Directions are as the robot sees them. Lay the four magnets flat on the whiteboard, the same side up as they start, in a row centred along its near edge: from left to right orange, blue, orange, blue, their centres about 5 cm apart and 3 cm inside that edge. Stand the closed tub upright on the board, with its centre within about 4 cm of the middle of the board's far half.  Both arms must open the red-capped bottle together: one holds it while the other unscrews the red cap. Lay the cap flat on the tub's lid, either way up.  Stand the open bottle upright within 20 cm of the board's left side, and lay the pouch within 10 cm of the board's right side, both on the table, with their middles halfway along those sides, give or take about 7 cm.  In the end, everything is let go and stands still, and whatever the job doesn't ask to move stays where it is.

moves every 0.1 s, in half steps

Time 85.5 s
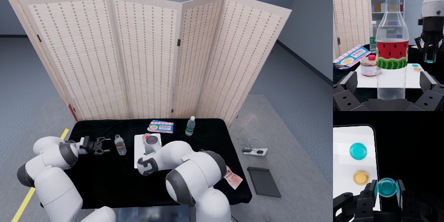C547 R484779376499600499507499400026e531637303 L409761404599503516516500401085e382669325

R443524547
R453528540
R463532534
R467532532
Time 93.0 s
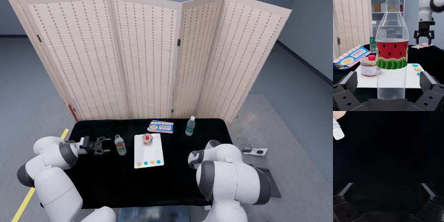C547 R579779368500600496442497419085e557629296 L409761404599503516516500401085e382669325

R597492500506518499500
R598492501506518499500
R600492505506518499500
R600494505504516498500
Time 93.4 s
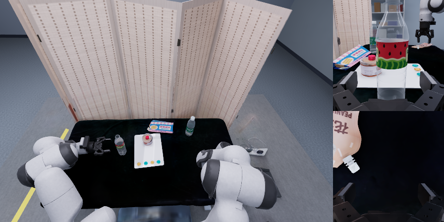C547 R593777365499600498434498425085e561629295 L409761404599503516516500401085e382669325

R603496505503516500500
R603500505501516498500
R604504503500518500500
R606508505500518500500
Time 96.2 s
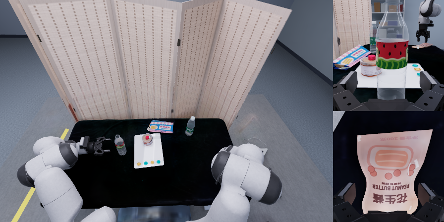C547 R628781363500600499420499441085e572636304 L409761404599503516516500401085e382669325

R497494498
R497494498
R497494498
R494494498
R494494498
R494494498
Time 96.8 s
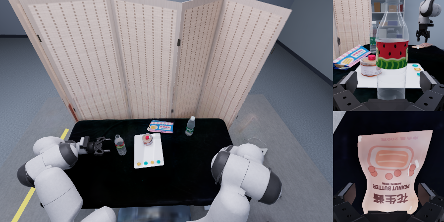C547 R628781363500600499420499440085e572636304 L409761404599503516516500401085e382669325

R495494496
R497496495
R497496495
R497498495
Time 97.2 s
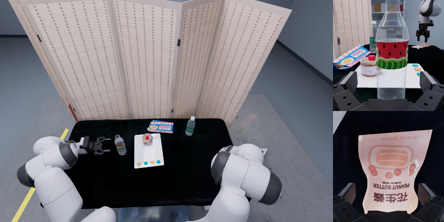C547 R628780363500600499420500441085e571636303 L409761404599503516516500401085e382669325

R497500495
hold
hold
hold
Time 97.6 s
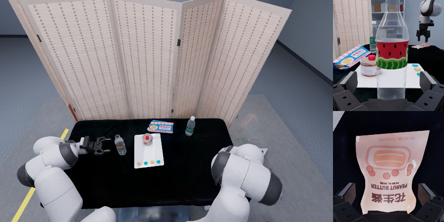C547 R627780362500600499420499441085e571635303 L409761404599503516516500401085e382669325

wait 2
R497514500
R494526498
R494536498
R494546501
R499542504
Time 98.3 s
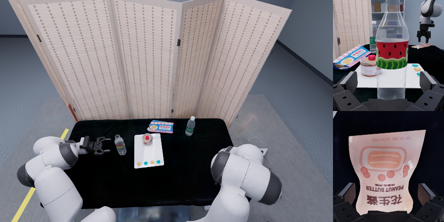C547 R626782361499600499419499441085e571636303 L409761404599503516516500401085e382669325

R502544507
R507542508
R508542509
R509536507
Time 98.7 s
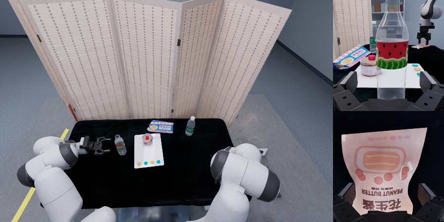C547 R625786361499600499419499441085e572637305 L409761404599503516516500401085e382669325

R510534510
R510534510
R510536513
R510536513
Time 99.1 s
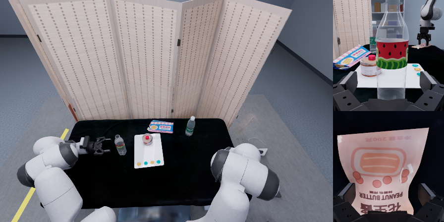C547 R625788361499600499419499441085e573638307 L409761404599503516516500401085e382669325

R510532513
R510530513
R510526513
R510526513
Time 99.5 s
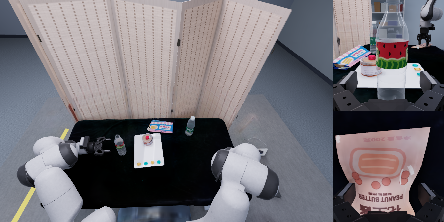C547 R625788361500600499419499441085e573639307 L409761404599503516516500401085e382669325

R509524512
R509524512
R509524512
R507520508
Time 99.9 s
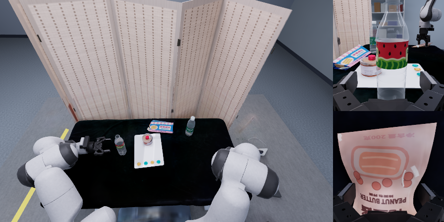C547 R626790362500600500419500441085e574640308 L409761404599503516516500401085e382669325

R503514502
R500508500
hold
R497494498
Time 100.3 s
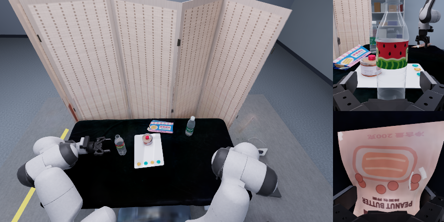C547 R627793363500600499420499441085e575642310 L409761404599503516516500401085e382669325

R497492498
R497492498
R497492498
R497492498
R497492498
R497492498
R497492498
R497482498
R497472498
R495462496
R495452496
R495454496
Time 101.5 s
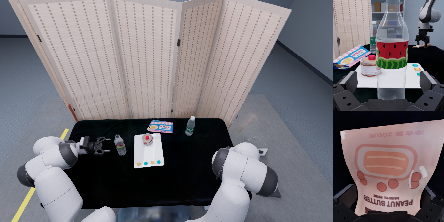C547 R627791363500600500420500441085e575641310 L409761404599503516516500401085e382669325

R493460492
R493466489
R494470488
R496470489
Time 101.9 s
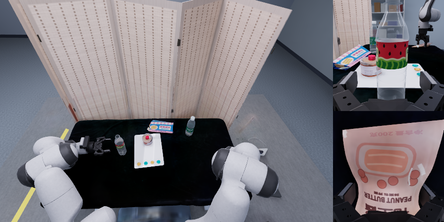C547 R627790363500600500420500441085e574641309 L409761404599503516516500401085e382669325

R496470489
R495472491
R495478491
R495486493
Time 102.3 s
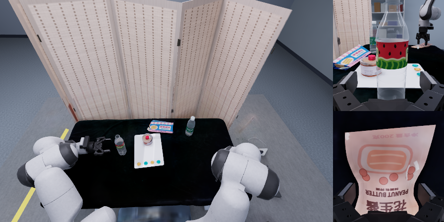C547 R627787363500600500420499440085e573639307 L409761404599503516516500401085e382669325

R495496493
R498504496
R500508500
R503508502
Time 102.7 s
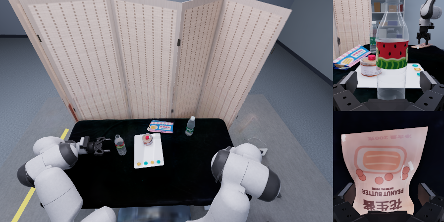C547 R626786362499600499420499441085e573638306 L409761404599503516516500401085e382669325

R503506505
R503506505
R503506505
R505506504
R505506504
R505506504
R505506504
R503504505
R503502505
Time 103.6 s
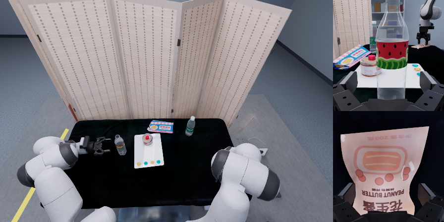C547 R626787362500600499420499441085e573638306 L409761404599503516516500401085e382669325

R502502504
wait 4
R500500500
R502502501
hold
R503504502
R503506502
R505506504
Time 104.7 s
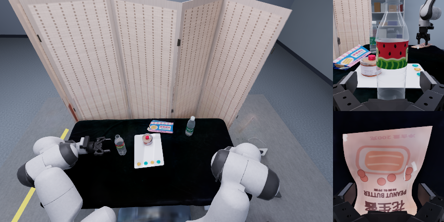C547 R627787362500600499420499441085e573639307 L409761404599503516516500401085e382669325

R503506502
R503504502
R503502502
hold
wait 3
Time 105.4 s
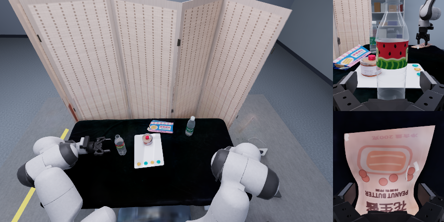C547 R627787363500600499420499441085e573639307 L409761404599503516516500401085e382669325

hold
hold
hold
hold
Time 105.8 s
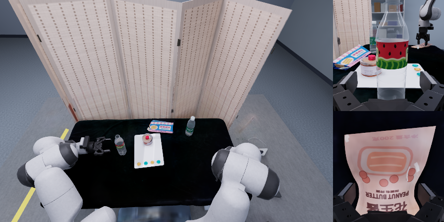C547 R627788363500600499419499441085e574639308 L409761404599503516516500401085e382669325

hold
R500502500
R500504500
R502508501
R502510501
R502514501
R502516501
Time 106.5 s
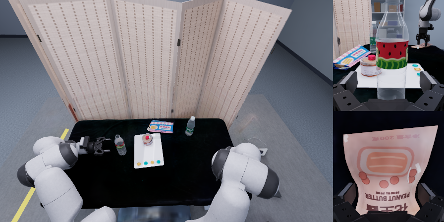C547 R628789363500600499419499441085e574640308 L409761404599503516516500401085e382669325

R499518502
R498522499
R498520499
R498516499
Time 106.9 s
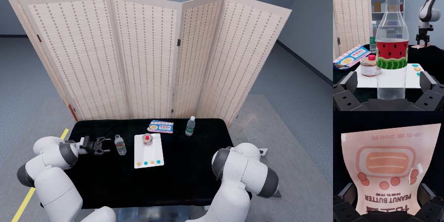C547 R627790363500600499419500441085e575641309 L409761404599503516516500401085e382669325

R498512499
R500510497
R500508497
R500506497
